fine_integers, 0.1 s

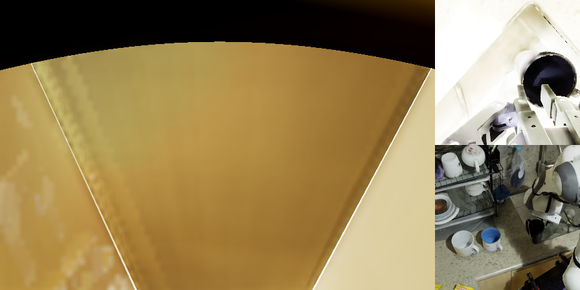R 390 -156 215, 6 4 -100, 87 49 7, 24. Camera 531 805 1510, -12 -76 -64, -99 15 0
39033,-15563,21463,15667,26873,1022,2434

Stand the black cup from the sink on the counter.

39203,-16196,20221,15623,26795,1098,2458
